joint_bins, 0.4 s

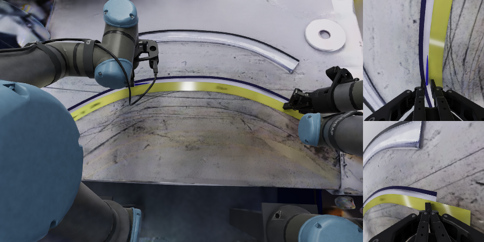R joints -93 -103 -145 -10 119 26, 392 -331 17, 22 45 -87, -38 -78 -50, 0. L joints -91 -104 -123 -44 99 78, 463 206 37, -3 14 -99, -98 -18 0, 17. Camera 75 -4 752, 32 4 -95, 4 -100 -2

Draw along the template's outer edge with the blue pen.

128 128 128 128 128 128 0 142 129 120 139 107 144 49
